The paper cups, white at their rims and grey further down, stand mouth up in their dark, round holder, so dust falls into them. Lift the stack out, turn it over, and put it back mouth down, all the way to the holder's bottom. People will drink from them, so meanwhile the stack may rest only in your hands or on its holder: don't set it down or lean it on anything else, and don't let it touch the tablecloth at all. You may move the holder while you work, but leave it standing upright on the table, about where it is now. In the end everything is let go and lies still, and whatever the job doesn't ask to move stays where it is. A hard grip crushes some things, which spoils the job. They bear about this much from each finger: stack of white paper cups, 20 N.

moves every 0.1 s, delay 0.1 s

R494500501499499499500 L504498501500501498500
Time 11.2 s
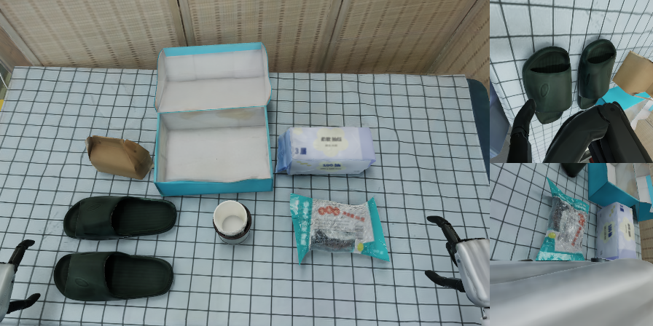C568 R587667278442571540494448585098e612599202 L393678268537584540493459591096e377600197

R488501503499497498500 L508496503499501496500
R477501506498494496500 L517493506498502492500
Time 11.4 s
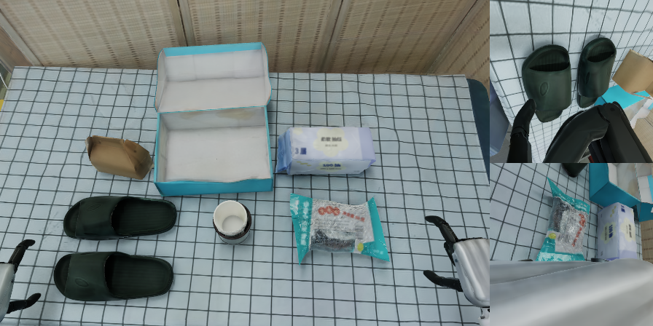C568 R586667278442572539493448585098e612598202 L394677269539583540493459591096e377599197

R468502507496492495500 L523490509497503489500
R474500505497494497500 L517492507498502493500
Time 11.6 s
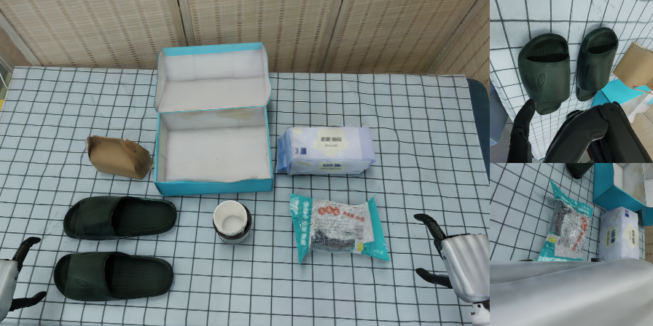C568 R580667279444575535487450585098e612597204 L398676270545581538491462592096e377597199

R476501505497494496500 L517492507499502493500
R470502507496493495500 L522491508498503490500
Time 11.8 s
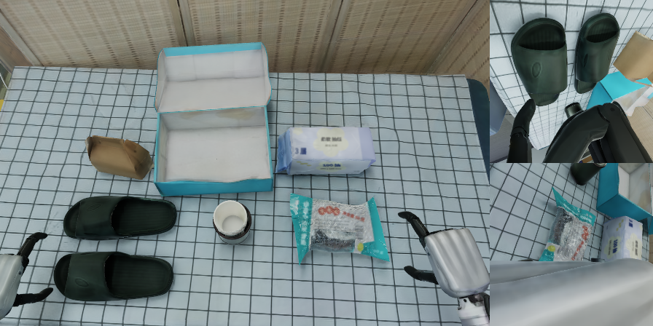C568 R575668280444577531481452586098e612596207 L401674271550578536490463592096e377595200

R464501508496492495500 L525488510497504489500
R479500505498495497500 L515492507498502493500
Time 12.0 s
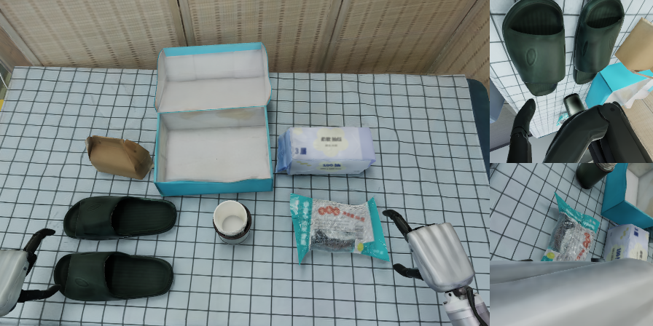C568 R568668281446580526475455586098e611595210 L406672273557574534490465593096e377594202

R479501505498495497500 L515492507499502493500
R471502507497493495500 L521491508498502490500
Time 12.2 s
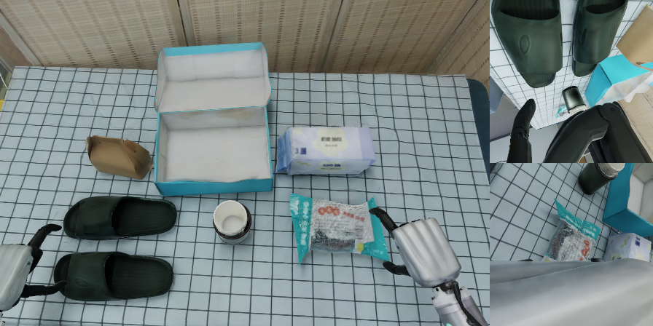C568 R564668282448582523470457585098e611594212 L409671274562572532489467594096e377592203

R463500508496491495500 L525489510498503489500
R479500505497495497500 L515493506498502493500
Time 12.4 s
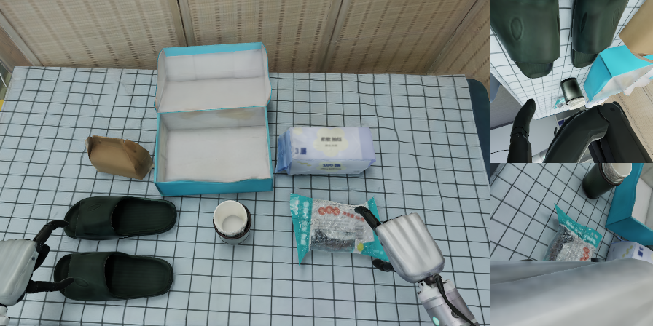C568 R557669284450585518464460584098e610593215 L414669276568567530488469594096e377591205

R478500505498495497500 L515493506498503494500
R471502507497493495500 L521491508498503490500
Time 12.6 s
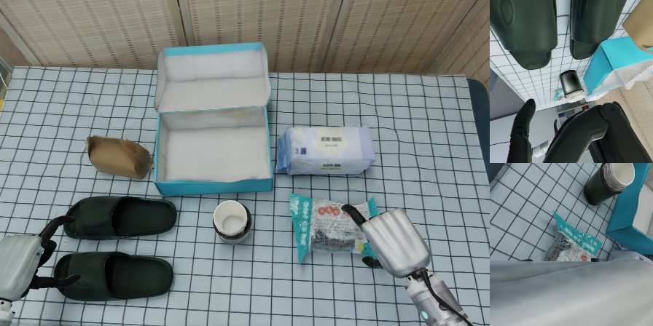C568 R553669284452586515459463584098e609592219 L417668277572564528488471595096e377590206

R463500509496491496500 L526489510498503489500
R478501505497495497500 L516493506498502493500
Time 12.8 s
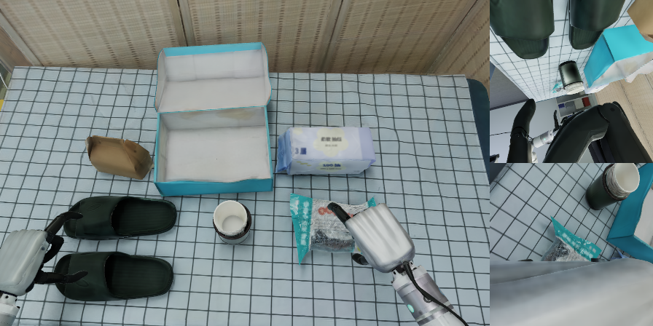C568 R546669286454588510453466582098e608591222 L422666279577558526487474596096e378589208

R478500505498495496500 L516493506499502493500
R471502507497493495500 L521493508498503490500
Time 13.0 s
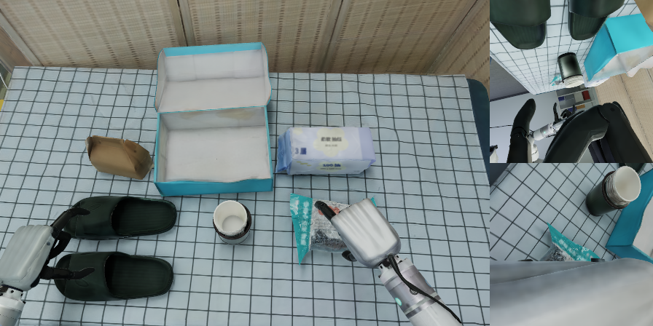C568 R542669287457590507449469580098e606590226 L425664280581554524487475596096e378589209

R462500508496492496500 L526492509497504489500
R477501504497495497500 L516495506499502494500
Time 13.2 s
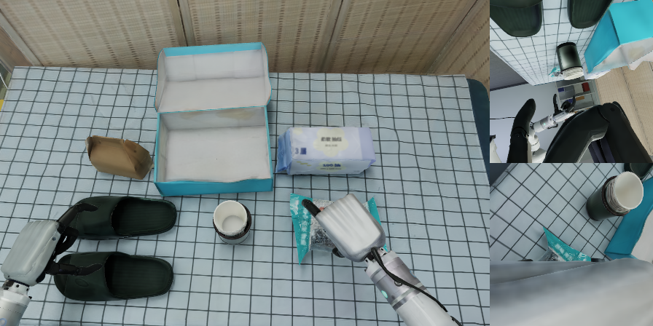C568 R535670288460592503444473578098e603589230 L429663282585547522487478597096e378589211

R476501503497495497500 L516496506499502493500
R470502506496493495500 L522495508497503489500
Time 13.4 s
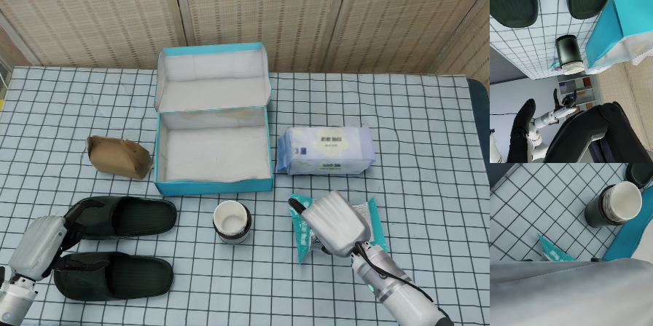C568 R530670289463593500440476577098e600588234 L432662283588543520488480597096e379589213

R461500507496491496500 L525494510498504489500
R477500504498495497500 L516496506499502494500
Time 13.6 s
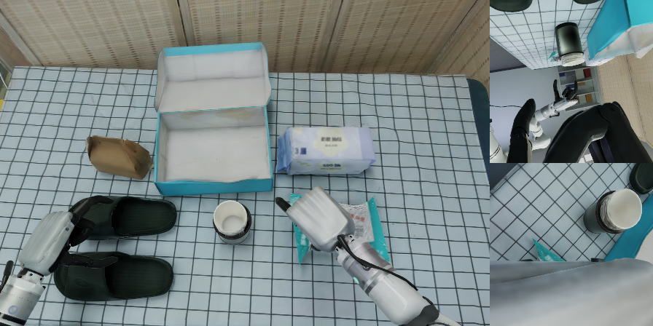C568 R524670290466594496435480574098e597587239 L437660285592536518488482598096e379590214

R478502504497495496500 L517497506499502493500
R470504506496493495500 L522495508497503489500
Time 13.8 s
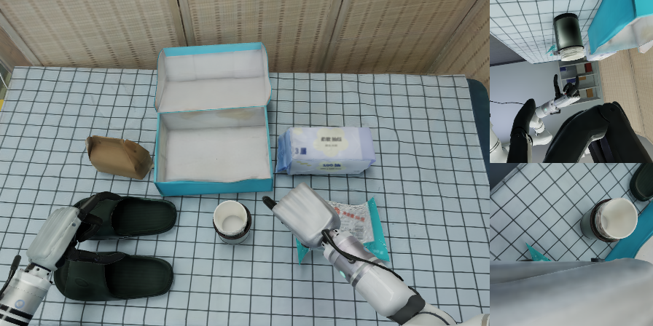C568 R519670291469595493432483571098e593585243 L440660286593532516489484598096e380591216

R463502508496491495500 L526495509497504489500
R465505507496492495500 L528495510498504489500
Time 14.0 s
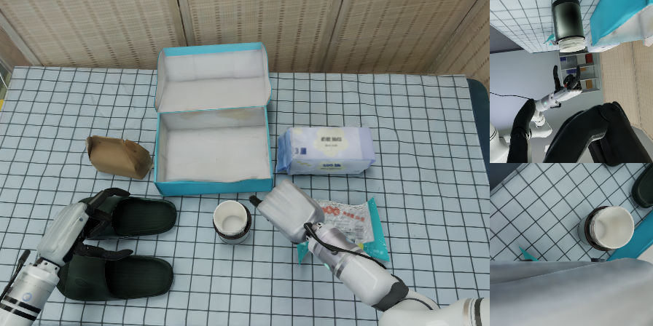C568 R512671293474596489428488568098e587583248 L445659288596524514489487599096e381593218

R468505506497493495500 L527495510498503488500
R473506504497494496500 L523495508498503490500
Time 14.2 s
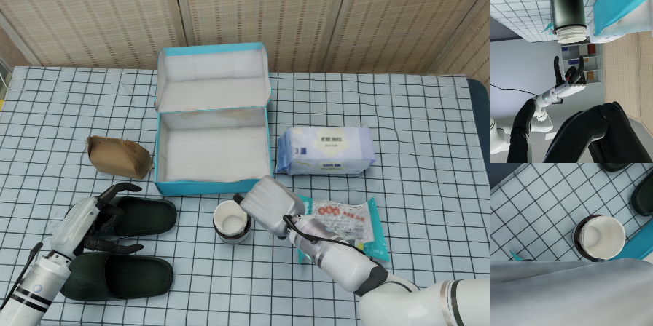C568 R505672294478596486424492564098e581582252 L450657290598515511491489599096e382595220

R483504503498496497500 L515497505499502494500
R488504501499497498500 L513498505499501495500
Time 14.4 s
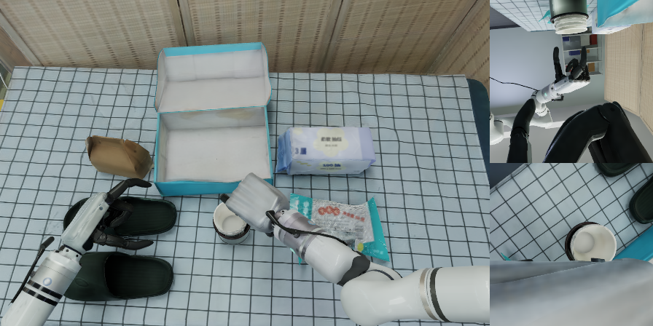C568 R500673295481597483421495561098e576581254 L454657292599509509492491599096e383597222

R489505502499497498500 L514498505498501494500
R490505501498497498500 L513497505499502494500
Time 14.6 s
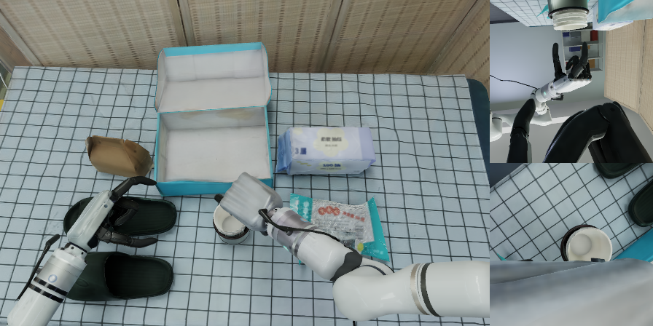C568 R498674295483597483420496560098e573580255 L457656292600505509492492599096e384599223

R492504501 L510498504499502496500
R494503500499499499500 L508499503500501497500
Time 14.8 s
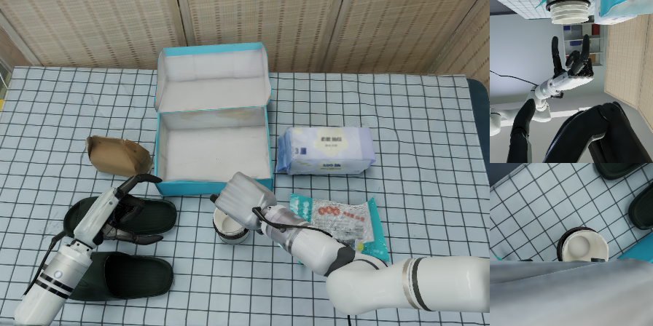C568 R496674296484597481419498558098e571580256 L459656293600501507493494600096e385600224

R495502500499499499500 L507498502500501497500
R496502501 L507498502500501497500
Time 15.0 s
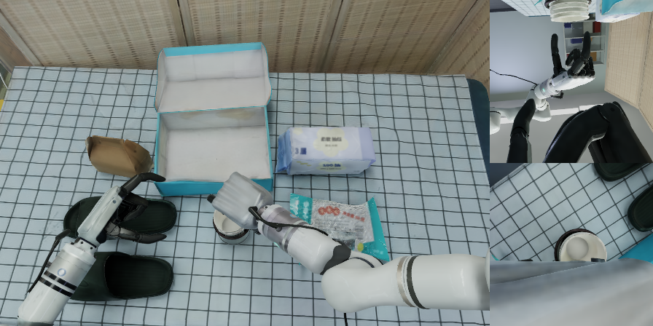C568 R495675296485597481418499558098e570580256 L460656294600499507493494600096e385601225

R497502500500499499500 L507498503500501497500
R497502500 L507498503
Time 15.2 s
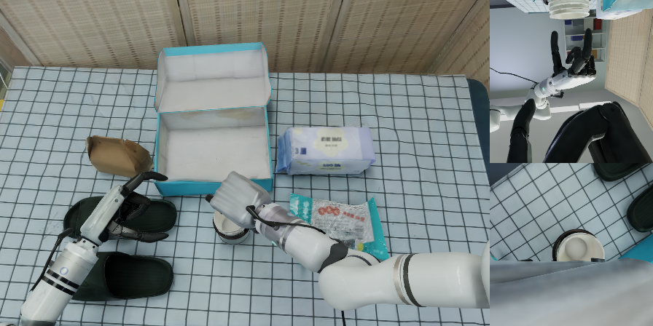C568 R494675296486597481418499557098e569580257 L461655294600497506494494600096e386602226

R498502500 L506499502499501498500
L503499501
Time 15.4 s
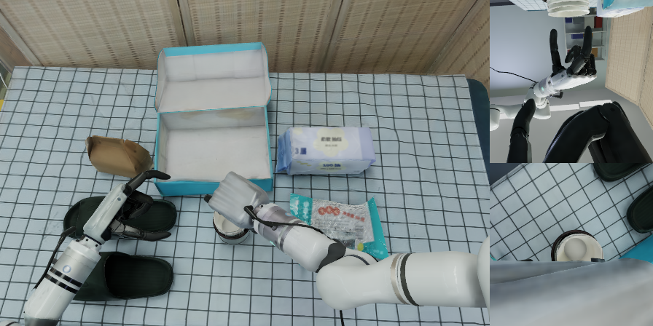C568 R494675296486597481418499557098e568580257 L462655295600495506494495600096e386602226

hold
hold
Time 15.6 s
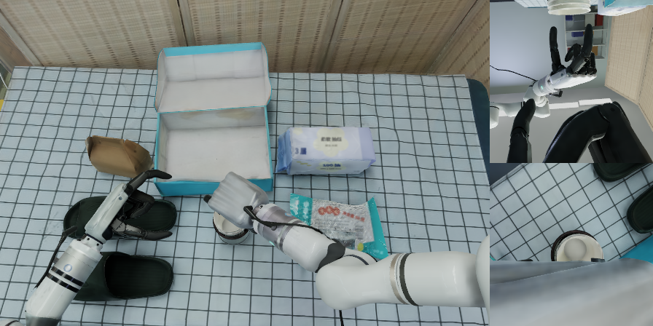C568 R494675296486597481418500557098e568580257 L463655295600494506494495600096e386602226

hold
R498502501
R496504501
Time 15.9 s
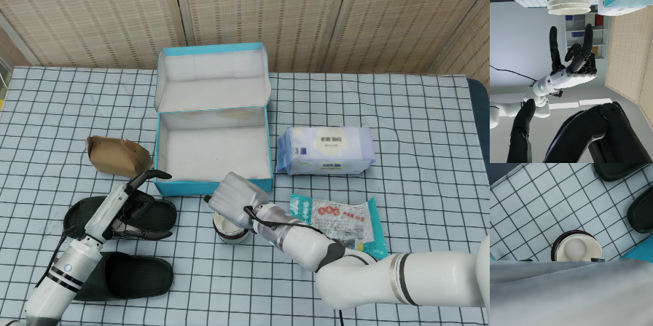C568 R494676296486597481418500557098e568581257 L463655295600494505494495600096e386602226

R495505501
R495504502
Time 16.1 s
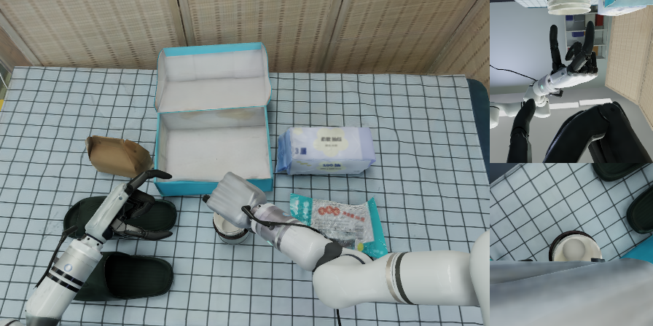C568 R493677296486597480418500557098e567581257 L463655295600494505494495600096e386602226

R497505502
R499507500
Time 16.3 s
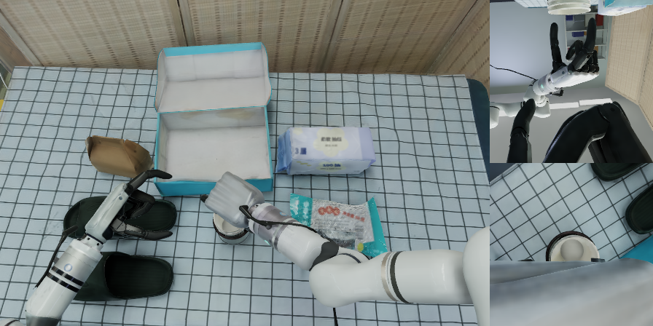C568 R492677297486597481418500557098e566582258 L463655295600494505494495600096e386602226

R499507500
R500506501
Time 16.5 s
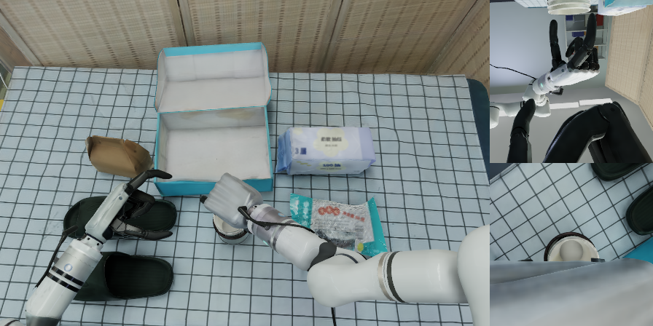C568 R491679297486597480417500557098e566584258 L463655295600494505494495600096e386602226

R500506501
R501507500
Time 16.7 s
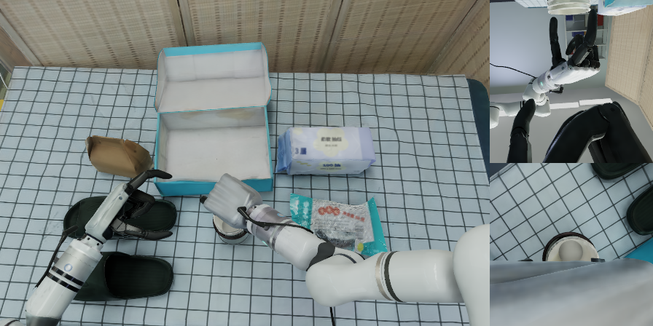C568 R491680297486597480417500556098e565585258 L463655295600494505494495600096e386602226

R501507500
R501506500
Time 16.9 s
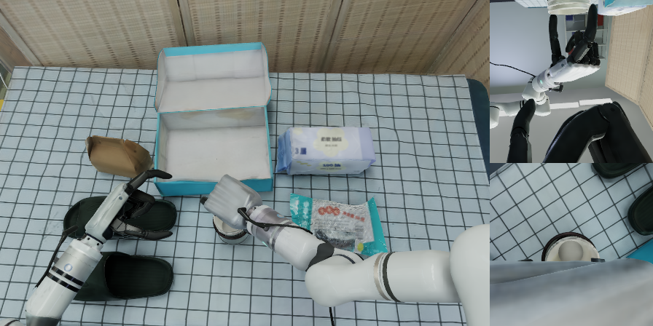C568 R491681297486597480417500556098e565586258 L463655295600494505494495600096e386602226

R501506500
R501507500
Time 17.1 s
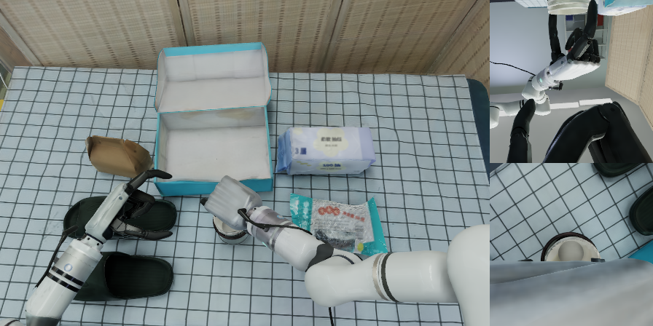C568 R491683297486597480417500556098e565587258 L463655295600494505494495600096e386602226

R501507500
R501504500
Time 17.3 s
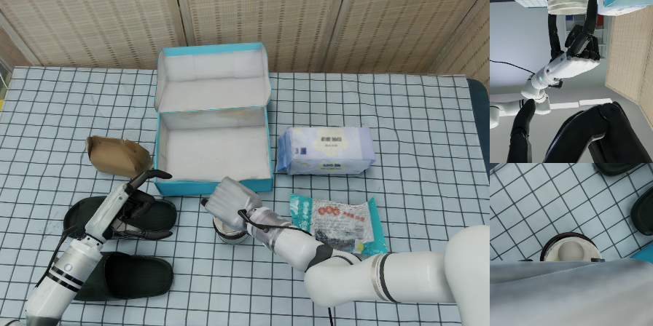C568 R491684297486597480417500556098e565589258 L463655295600494505494495600096e386602226

R501501501
hold
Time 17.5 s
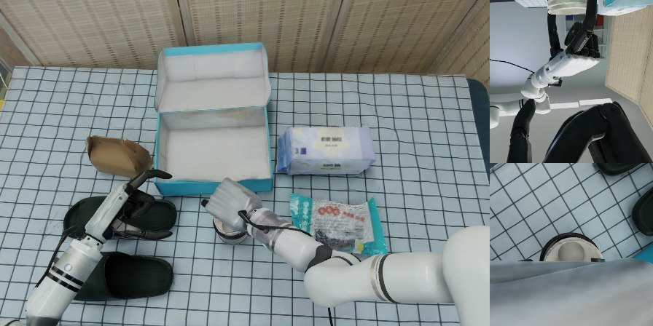C568 R491685297486597480417500557098e565589258 L463655295600494505494495600096e386602226

hold
hold
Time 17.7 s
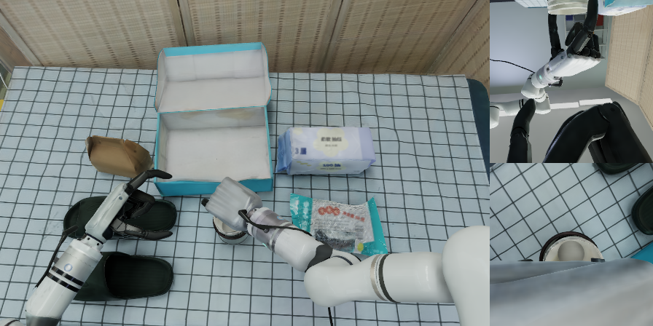C568 R491685297486597480418500557098e565589258 L463655295600494505494495600096e386602226

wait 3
R500500500499500500492
R500500500499499500492
R500499501500500499484
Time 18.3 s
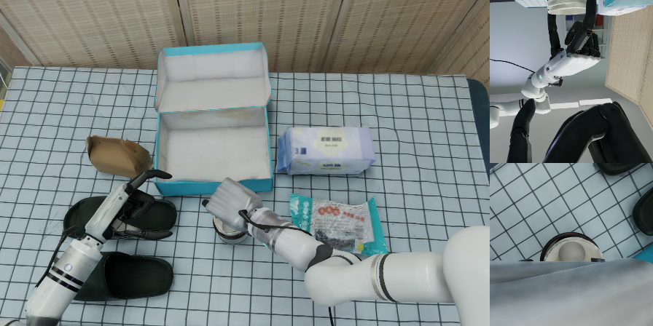C568 R491685297486597480417500556094e565589258 L463655295600494505494495600096e386602226

R500499501501500499484
R499499499500500500484
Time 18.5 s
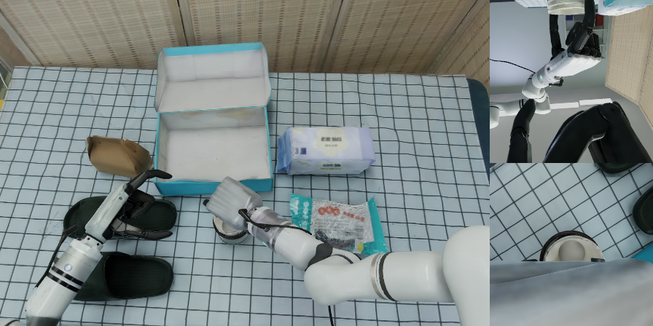C568 R491685297487597480418500557081e565589258 L463655295600494505494495600096e386602226

R500500499500500500485
R500500499500500500491
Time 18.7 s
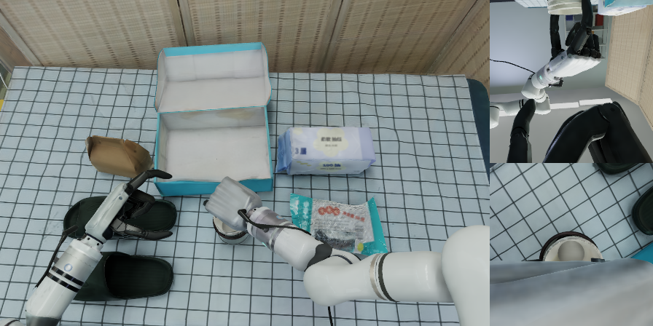C568 R491685297487597480417500556068e565589258 L463655295600494505494495600096e386602226

hold
hold
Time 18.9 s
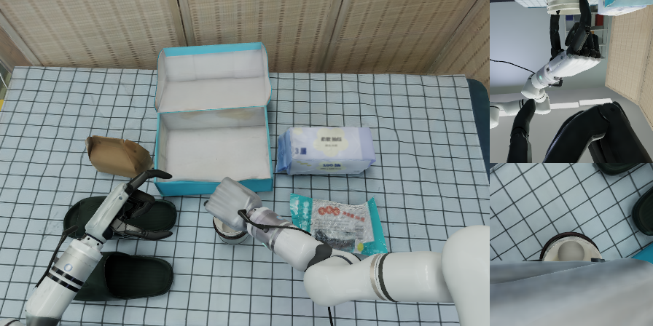C568 R491685297487597480417500556063e565589258 L463655295600494505494495600096e386602226

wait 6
R500494500
R500488500
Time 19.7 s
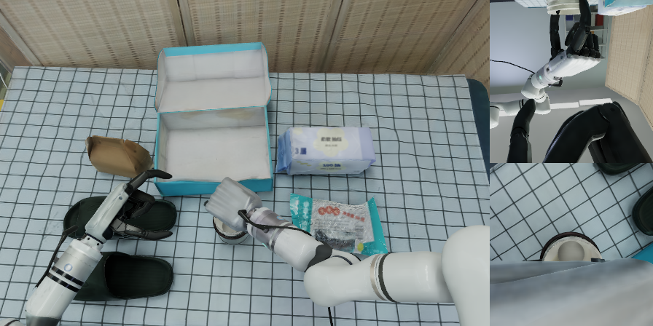C568 R491684297487597480418500557063e565588258 L463655295600494505494495600096e386602226

R499476501
R499467501
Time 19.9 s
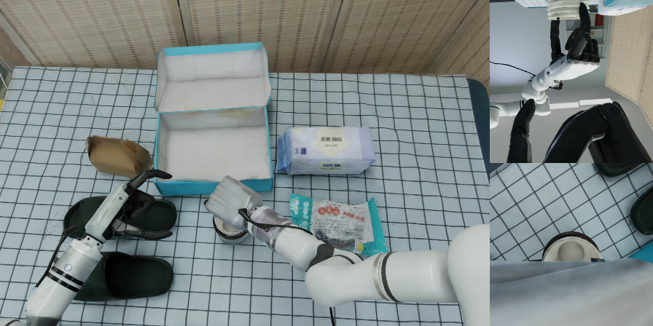C568 R492681297487597480418501557063e565585258 L463655295600494505494495600096e386602226

R499472502
R499473500499500501500
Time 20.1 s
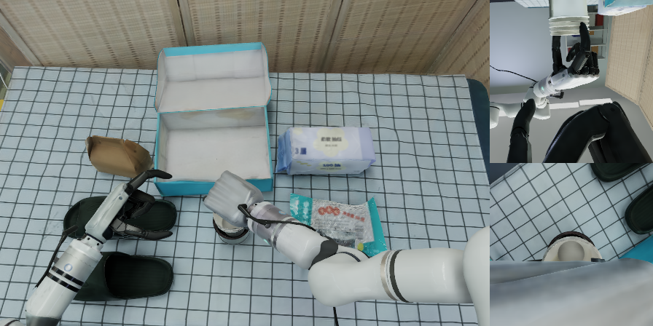C568 R492674297487597480418500557063e565579257 L463655295600494505494495600096e386602226

R499468498498500502500
R499467501
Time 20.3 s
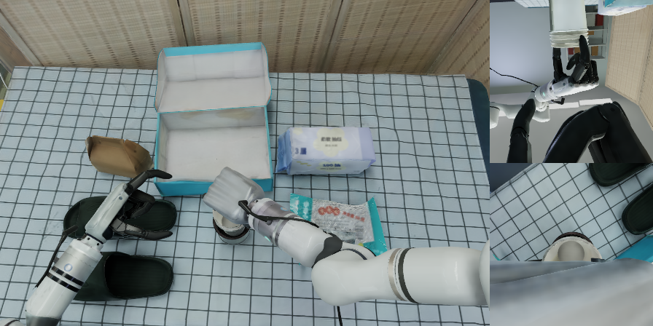C568 R492669297486597479418501557063e566574256 L463655295600494505494495600096e386602226

R500473500498503505500
R501476497496505509500
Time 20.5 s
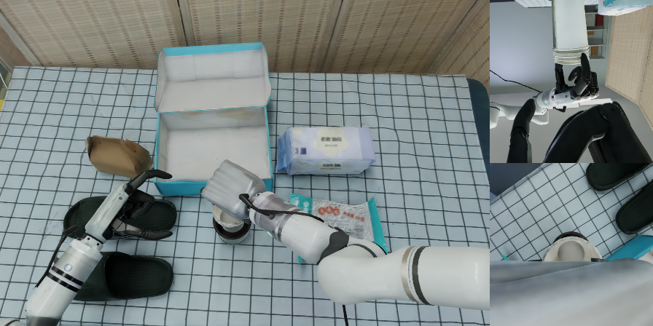C568 R492662297484596479418499558063e568569254 L463655295600494505494495600096e386602226

R504486497494506512500
R505494497493507514500
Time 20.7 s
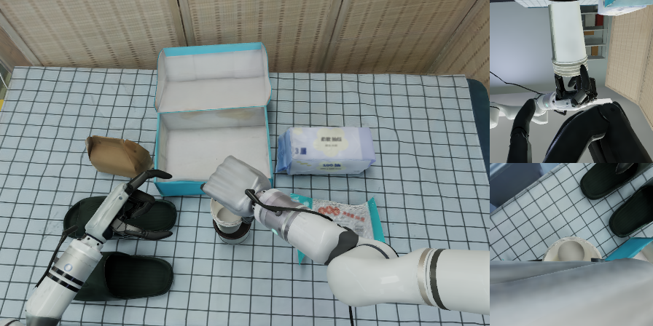C568 R492658296476594476421495561063e572568252 L463655295600494505494495600096e386602226

R506499496492508515500
R505499495492508516500
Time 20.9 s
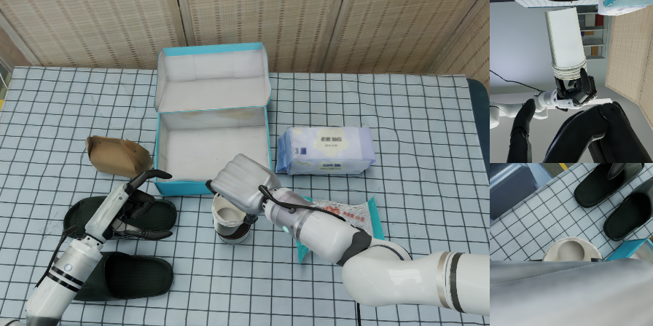C568 R493657296464589472425491566063e578572251 L463655295600494505494495600096e386602226

R505500495493508516500
R505499495493508516500
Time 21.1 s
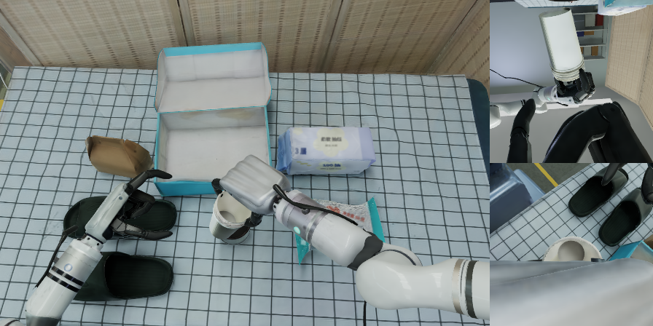C568 R494657295453583469431487571063e585578248 L463655295600494505494495600096e386602226

R505499495492508516500
R505499496492508516500
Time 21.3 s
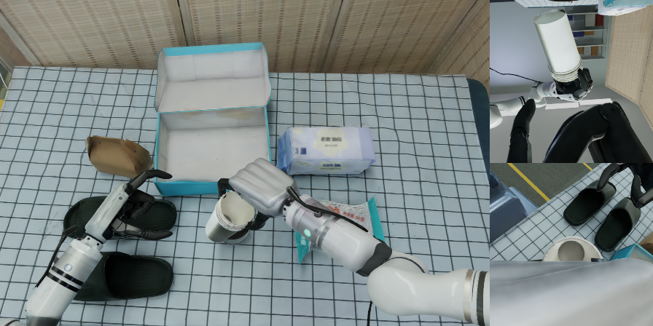C568 R495657294441574468437484576063e590584245 L463655295600494505494495600096e386602226

R505500496493508516500 L501500499
R506499497493508516500 L502501498500500499500
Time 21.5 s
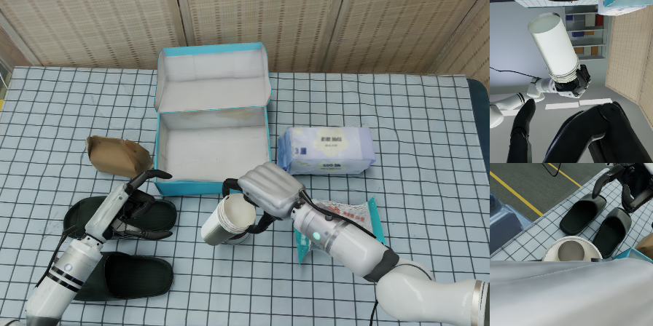C568 R496656293431565467444482581063e595591241 L463655295600495505495495600096e386602227

R506500497492508516500 L503502495500501497500
R506501497493508515500 L504503494499501496500
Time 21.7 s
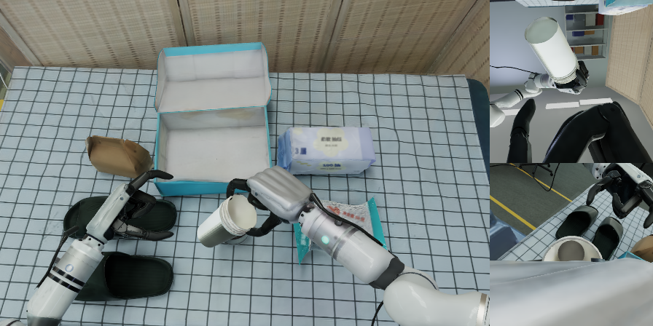C568 R497656292422554467451481585063e599599235 L464655294600493505495495600096e386603226

R506502496493509515500 L504505492499501495500
R506502497492509516500 L505505491499501494500
